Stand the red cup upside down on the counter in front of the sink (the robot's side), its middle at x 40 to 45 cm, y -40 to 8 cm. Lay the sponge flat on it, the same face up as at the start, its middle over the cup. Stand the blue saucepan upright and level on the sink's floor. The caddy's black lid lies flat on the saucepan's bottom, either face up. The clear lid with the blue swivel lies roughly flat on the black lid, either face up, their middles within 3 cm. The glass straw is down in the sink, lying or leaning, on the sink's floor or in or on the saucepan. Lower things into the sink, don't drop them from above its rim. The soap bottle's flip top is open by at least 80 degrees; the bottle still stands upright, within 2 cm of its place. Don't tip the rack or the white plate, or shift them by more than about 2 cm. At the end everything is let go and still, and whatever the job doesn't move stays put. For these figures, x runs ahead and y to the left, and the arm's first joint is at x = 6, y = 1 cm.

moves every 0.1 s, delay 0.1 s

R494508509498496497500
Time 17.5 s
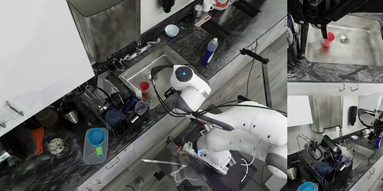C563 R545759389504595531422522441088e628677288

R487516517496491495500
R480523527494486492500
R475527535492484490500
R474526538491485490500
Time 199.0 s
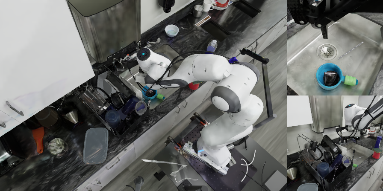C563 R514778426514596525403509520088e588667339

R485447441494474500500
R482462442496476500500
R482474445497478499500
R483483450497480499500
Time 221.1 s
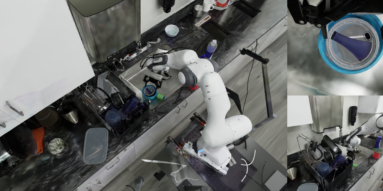C563 R514861445475584452411500546088e573725397

R507481512
R508469515
R508452518
R509440520
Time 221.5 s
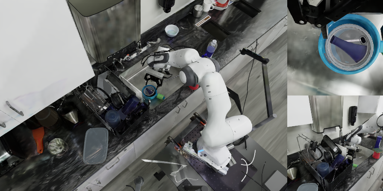C563 R516854448474584451411500546088e575721397

R508442518
R507450514
R505471508
R504489503
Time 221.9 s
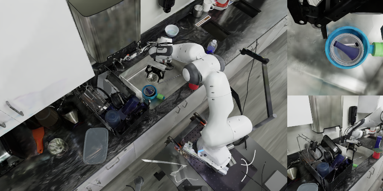C563 R518838453473583452411498545088e577715395

R502502500500501497500
R502507499500501497500
R501507500500501497500
R501506502500501497500
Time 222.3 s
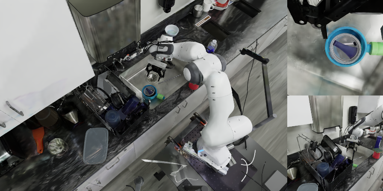C563 R518835453474583451411498545088e578712394

R500505503501501497500
R500504504
R499504504
R498504504
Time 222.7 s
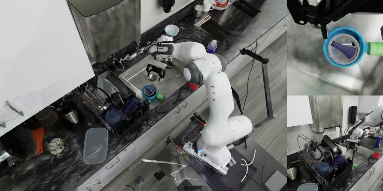C563 R519836452475584451411500545088e577712394

R497503504
R497503504
R498502503
R499502503
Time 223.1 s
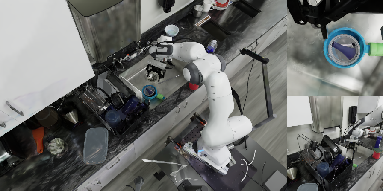C563 R518836453475584452411500546088e577713394

R500501502
hold
hold
hold
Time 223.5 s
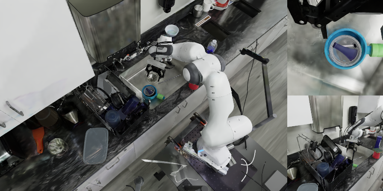C563 R518837454475584452411500546088e577713395

hold
hold
hold
hold
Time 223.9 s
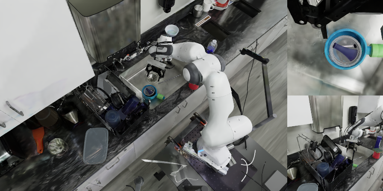C563 R518837454475584452411500546088e577713395

hold
hold
hold
hold
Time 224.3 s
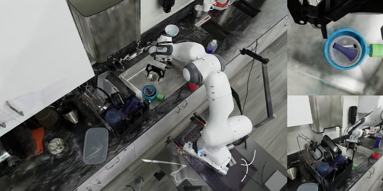C563 R518837454475584452411500546088e577713395

hold
hold
hold
hold
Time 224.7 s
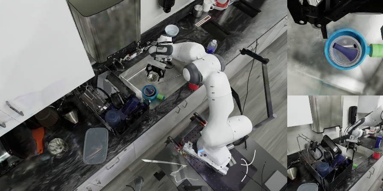C563 R518837454475584452411500546088e577713395

done
